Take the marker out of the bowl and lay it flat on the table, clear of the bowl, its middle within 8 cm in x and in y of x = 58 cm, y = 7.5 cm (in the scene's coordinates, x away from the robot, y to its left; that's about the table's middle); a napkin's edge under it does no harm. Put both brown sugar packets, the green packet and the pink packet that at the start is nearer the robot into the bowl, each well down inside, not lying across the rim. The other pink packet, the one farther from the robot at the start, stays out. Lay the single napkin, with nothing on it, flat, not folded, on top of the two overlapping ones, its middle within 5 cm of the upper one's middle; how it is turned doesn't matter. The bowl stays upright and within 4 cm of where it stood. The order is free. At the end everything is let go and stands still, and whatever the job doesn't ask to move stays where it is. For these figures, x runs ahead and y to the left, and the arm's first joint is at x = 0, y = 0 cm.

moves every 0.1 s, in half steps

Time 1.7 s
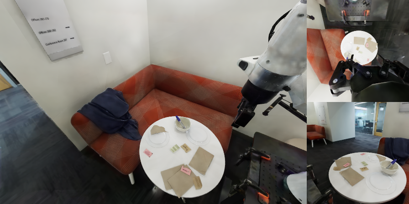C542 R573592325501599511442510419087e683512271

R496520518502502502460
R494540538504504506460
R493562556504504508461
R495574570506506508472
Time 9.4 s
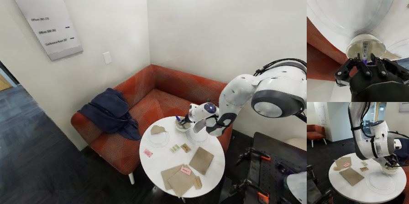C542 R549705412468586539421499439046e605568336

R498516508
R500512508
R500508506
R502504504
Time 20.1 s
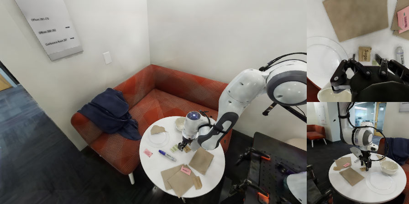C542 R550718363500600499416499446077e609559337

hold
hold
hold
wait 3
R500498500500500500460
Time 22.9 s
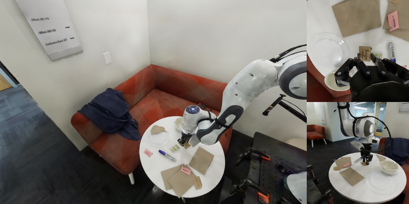C542 R548703365501600501418501443047e614550334

R520372544496478502490
R523412564496480502490
R521448576496482502490
R513476582496482502490
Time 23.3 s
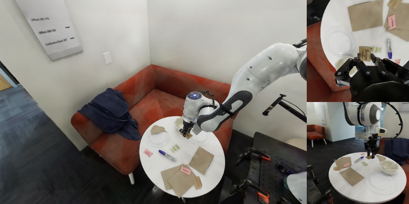C542 R551690375502600501422502437047e621542335

R503488588496482504490
R493492592496482504490
R487498596496482504490
R485502600496482506490
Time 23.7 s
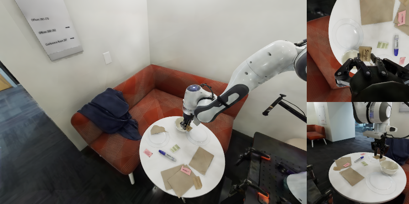C542 R553687389503600501427503432047e624544339

R483504600496482506490
R483510602496482506490
R483514604496482506490
R483518600496482506490
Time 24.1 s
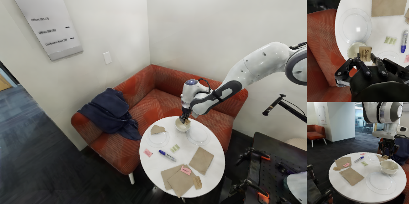C542 R553687403503600501432503427047e625550344

R483548574494482506490
R484570548494484506490
R484578526496486506490
R484576516496488506490
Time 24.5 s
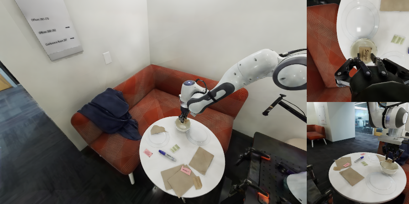C542 R553696408503600499436501424047e624558348

R484566516498490508490
R482554518502492508490
R482542520504492508490
R484534520504492508490
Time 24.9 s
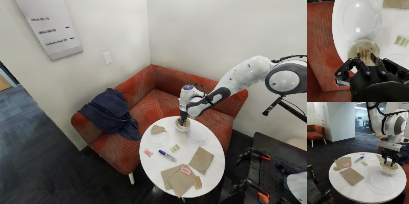C542 R553703407503600497436500423047e622564350

R486530520504492506490
R488526522504492506490
R488526522506492506490
R490526522506494506490
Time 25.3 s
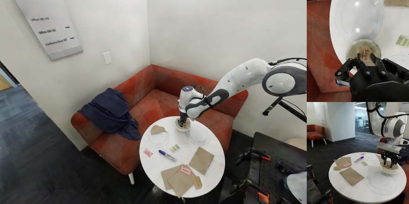C542 R552706407503600497437499423047e622567351

R490526522506494506490
R492522522506494506490
R490516522506494506490
R492510524506494506490
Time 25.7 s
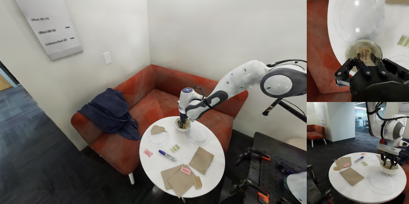C542 R552709407503600496437499423047e621568351

R492506524506494506490
R492506522506494506490
R492506522506492506490
R494506518504494504490
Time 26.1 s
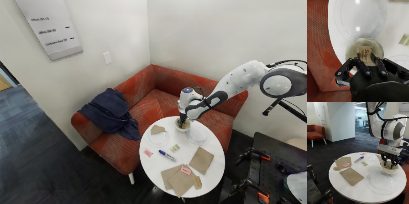C542 R551709408501600498438499422047e621569351

R498506512
R498504508
hold
hold
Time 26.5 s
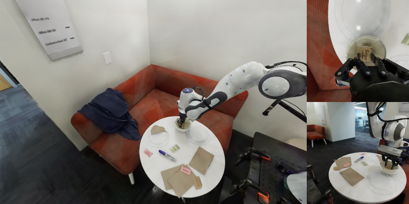C542 R551710410500600499439500421047e621570352

hold
hold
R502498496
R500498496
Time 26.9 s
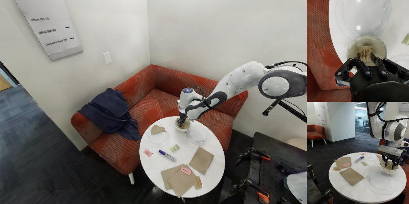C542 R551710410500600499439500421047e621570352

R500498496
R500498494
R500498496
R500498496
R502500496
R502500496
R504500496
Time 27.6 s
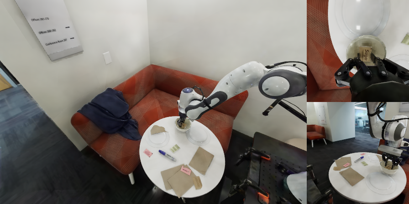C542 R551710410500600499439499421047e621570352

R504498496500500500539
R502498498500500500539
R502470498500500500539
R502442500500500500531
